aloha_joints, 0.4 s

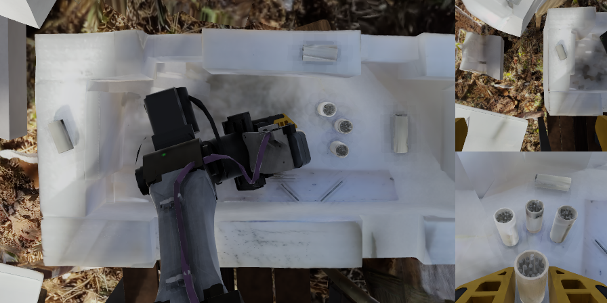R joints 17 131 73 -38 58 96, 380 -176 57, 20 -82 -53, -97 -25 3, 20. L joints 14 77 98 -83 5 12, 275 200 389, 48 2 -88, 1 -100 -1, 93. Camera 442 -113 869, -10 3 -99, 0 -100 -3
[0.238, 1.349, 1.719, -1.451, 0.095, 0.206, 1.00, 0.303, 2.293, 1.273, -0.669, 1.008, 1.673, 0.21]

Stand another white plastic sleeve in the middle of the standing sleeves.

[0.238, 1.349, 1.719, -1.451, 0.095, 0.206, 1.00, 0.276, 2.408, 1.242, -0.530, 1.302, 1.694, 0.08]
